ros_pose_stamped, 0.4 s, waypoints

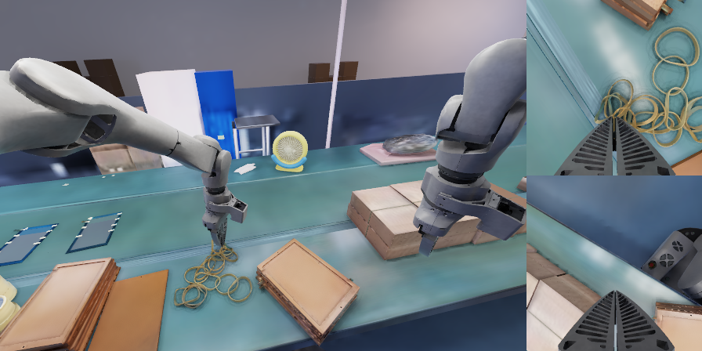R 237 -341 205, 14 -18 -97, -64 73 -22, 0. L 421 207 51, 5 10 -99, -95 31 -1, 2. Base. Camera -115 26 632, 87 3 -50, 1 -100 -4
right_pose: {position: {x: 0.2373, y: -0.3415, z: 0.2052}, orientation: {x: -0.348, y: 0.931, z: -0.108, w: 0.034}}
right_gripper: {position: 0.0000}
left_pose: {position: {x: 0.4208, y: 0.2068, z: 0.0511}, orientation: {x: -0.587, y: 0.808, z: 0.028, w: 0.048}}
left_gripper: {position: 0.0019}
base: {forward: 0.0000, left: 0.0000, turn_left: 0.000}

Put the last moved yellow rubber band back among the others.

right_pose: {position: {x: 0.2370, y: -0.3411, z: 0.2045}, orientation: {x: -0.350, y: 0.930, z: -0.107, w: 0.041}}
left_pose: {position: {x: 0.4203, y: 0.1939, z: 0.0508}, orientation: {x: -0.731, y: 0.680, z: 0.040, w: 0.041}}
left_gripper: {position: 0.0000}
base: {forward: 0.0000, left: 0.0000, turn_left: -0.002}
